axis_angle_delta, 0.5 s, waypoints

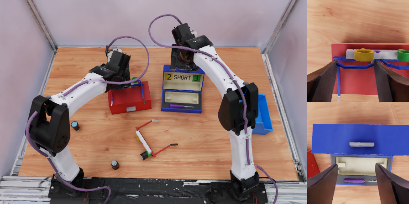R 470 -105 164, 55 1 -83, -4 -100 -4, 61. L 411 175 130, 66 15 -73, 17 -98 -4, 57. Camera -184 -10 942, 53 3 -85, 3 -100 -2

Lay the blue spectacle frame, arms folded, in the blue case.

right position: -11.4 0.0 4.8; rotation: 0.65 0.73 -0.22 40.7; gripper: 4.9
left position: -4.4 -11.8 7.1; rotation: 0.22 -0.52 -0.82 40.3; gripper: 4.5
